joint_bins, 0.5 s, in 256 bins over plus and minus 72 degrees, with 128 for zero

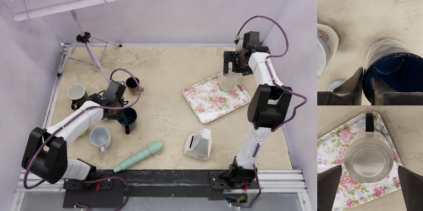R joints -6 118 103 -47 -2 -5, 479 -352 115, 47 -1 -88, -2 -100 1, 86. L joints -25 80 51 -38 -10 -23, 266 193 77, 42 -2 -91, -2 -100 1, 8. Camera -152 18 966, 47 -1 -88, 0 -100 0

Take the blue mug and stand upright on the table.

128 133 129 128 128 128 243 128 131 127 129 128 128 0
